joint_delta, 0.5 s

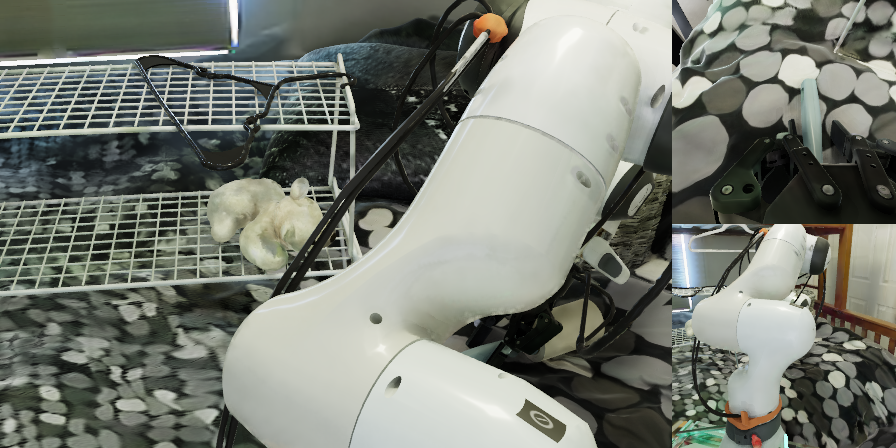R joints -4 50 14 -88 13 107 31, 537 166 335, -54 32 -78, 51 86 0, 44. Camera -400 -218 1081, 73 48 -49, 55 -83 0

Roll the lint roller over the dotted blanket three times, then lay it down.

R498453503464502500505540
